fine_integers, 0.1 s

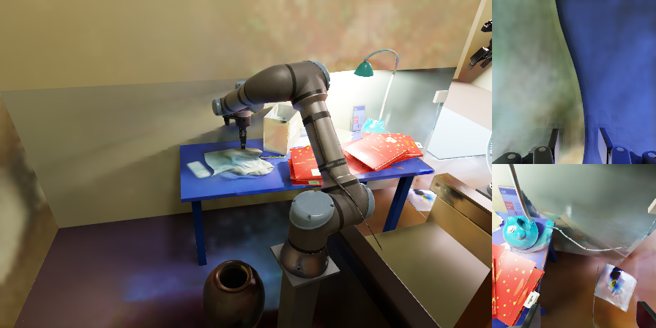R 370 -531 424, 48 2 -88, 3 -100 0, 88. L 743 414 23, 0 0 -100, 95 -30 0, 40. Camera -558 880 771, 80 -30 -53, -35 -94 0
37015,-53125,42443,-30347,-384,-7744,8758,74313,41446,2319,-25295,-18593,-36,3990

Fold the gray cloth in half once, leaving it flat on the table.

37016,-53125,42443,-30347,-384,-7745,8759,74213,41464,2041,-25284,-18602,-26,4021
